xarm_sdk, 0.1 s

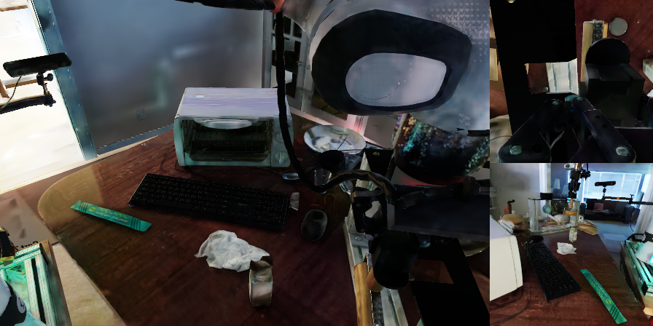R 531 -328 305, 7 7 -100, -72 69 0, 46. Camera 200 -473 655, 45 69 -57, 84 -54 0
arm.set_servo_cartesian([530.6, -328.0, 305.1, -179.9, 5.4, -133.7])
arm.set_gripper_position(443)

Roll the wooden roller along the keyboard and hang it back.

arm.set_servo_cartesian([544.9, -340.1, 301.2, -180.0, 5.0, -133.2])
arm.set_gripper_position(54)
